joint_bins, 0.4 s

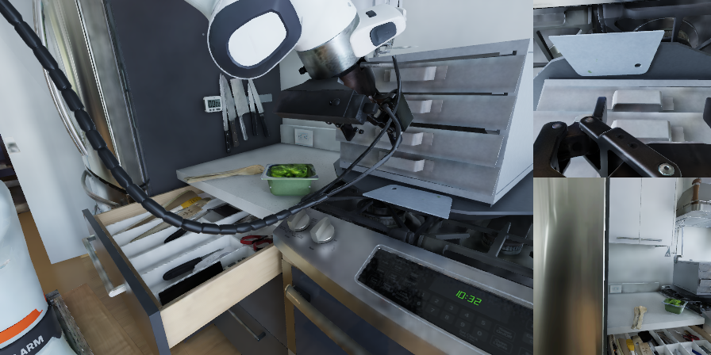R joints 4 -13 -34 -135 21 159 -40, 535 -295 222, 59 -9 -80, 16 99 0, 88. Camera 60 -500 339, 66 67 -33, 69 -72 -7

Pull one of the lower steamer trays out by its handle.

128 128 128 128 129 128 127 255
